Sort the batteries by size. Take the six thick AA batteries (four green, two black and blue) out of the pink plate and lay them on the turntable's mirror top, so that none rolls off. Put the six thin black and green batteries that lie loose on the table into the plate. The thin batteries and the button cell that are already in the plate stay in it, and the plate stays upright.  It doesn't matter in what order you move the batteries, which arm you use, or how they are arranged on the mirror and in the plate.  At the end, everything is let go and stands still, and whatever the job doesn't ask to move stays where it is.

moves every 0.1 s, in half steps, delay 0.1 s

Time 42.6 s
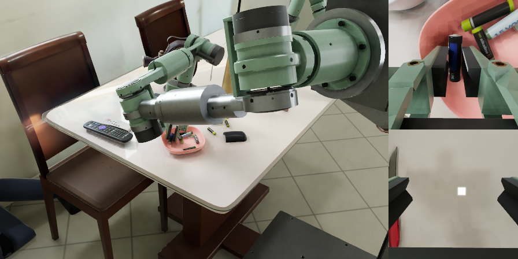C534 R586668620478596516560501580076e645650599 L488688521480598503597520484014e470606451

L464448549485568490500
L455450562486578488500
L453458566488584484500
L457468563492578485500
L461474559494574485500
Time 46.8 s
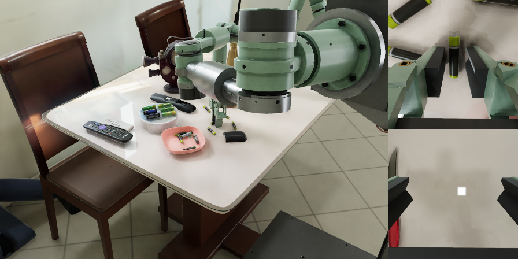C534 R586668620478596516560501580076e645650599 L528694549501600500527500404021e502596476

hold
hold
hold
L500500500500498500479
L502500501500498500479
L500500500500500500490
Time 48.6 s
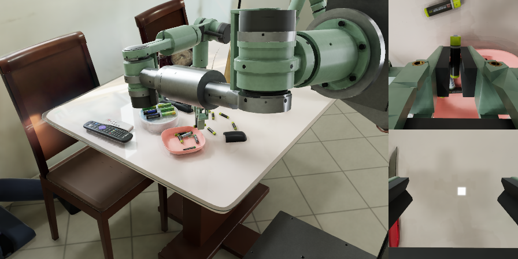C534 R586668620478596516560501580076e645650599 L508684524501600501527501404009e472594459

L456530447
L477530471
L493526492
L501514498
L501504498e505512498
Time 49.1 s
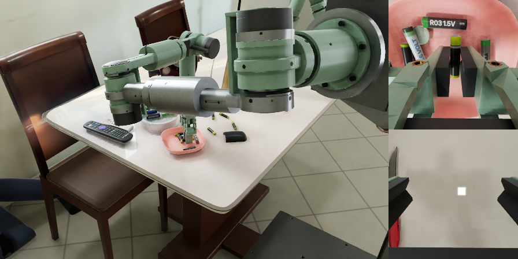C534 R586668620478596516560501580076e645650599 L502690517501600501528500404009e464598449

Le504510500
hold
hold
hold
L500500500500500500514
L500498500500500500512
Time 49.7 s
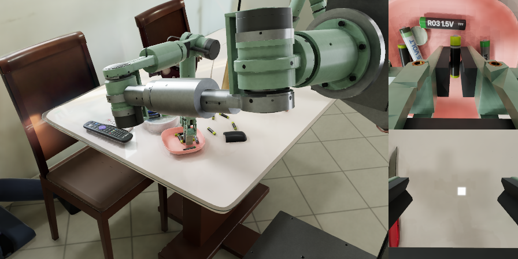C534 R586668620478596516560501580076e645650599 L502690516500600501528500404010e464599449

L501484503500498500510
L501470503500496500500
L513470514500462500500
L527474526500430500500
L534482530500420500500
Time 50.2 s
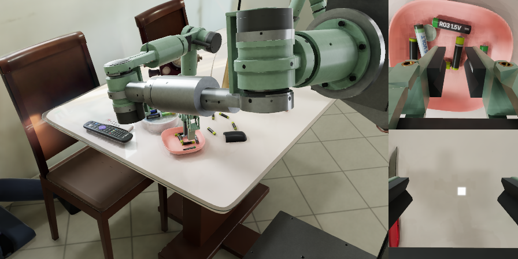C534 R586668620478596516560501580076e645650599 L505685519500600500555500416019e467598452

L536486533500414500500
L538488534500412500500e547528530
L538490534500410500500e550530529
L539496533500410500500
L539496533500410500500
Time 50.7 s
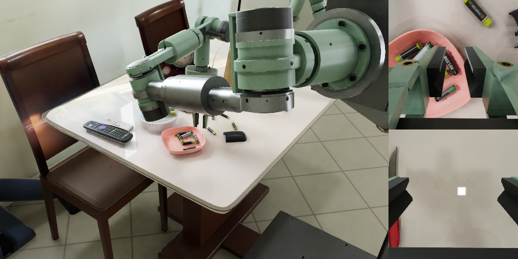C534 R586668620478596516560501580076e645650599 L514682529500600500600500490019e478602460

L536498531500418500500
L532502529500426500500
L523510521500446500500
L517520514500464500500
L508520507500482500500
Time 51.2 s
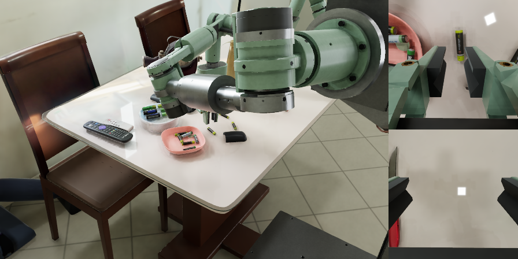C534 R586668620478596516560501580076e645650599 L521684535500600500586500551019e487604466

L502518501
L500510500
Le493492501
Le493492501
hold
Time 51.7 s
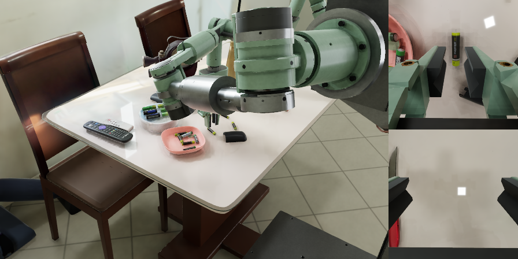C534 R586668620478596516560501580076e645650599 L522686536500600500586500552019e489605466

hold
hold
L503514499
L504526500500498500500
L503530499
L502528501
